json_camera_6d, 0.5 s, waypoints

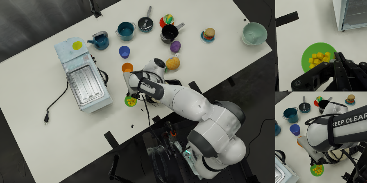R -54 20 1269, -48 48 74, -32 -88 36, 4. Camera 1389, 0 -22 -98
{"arm": {"position": [-0.054, 0.020, 1.269], "rotation": [-0.818, 0.069, -0.571, -0.323, -0.877, 0.356], "gripper": 0.004}}

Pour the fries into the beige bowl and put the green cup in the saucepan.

{"arm": {"position": [0.064, -0.013, 1.270], "rotation": [-0.965, -0.002, -0.264, -0.109, -0.908, 0.406], "gripper": 0.000}}
